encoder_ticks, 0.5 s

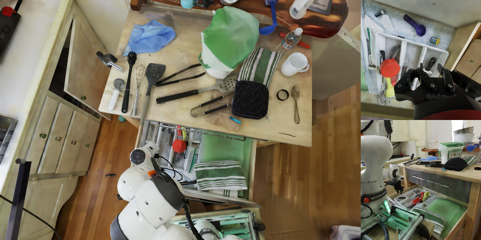R joints 40 49 -3 -127 13 179 25, 414 277 -283, 5 1 -100, 2 100 1, 53. Camera 342 88 914, 23 -2 -97, -9 -100 0
2501,2606,2010,600,2200,4083,2333,53

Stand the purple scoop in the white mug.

2460,2557,2034,522,2065,4088,2150,53
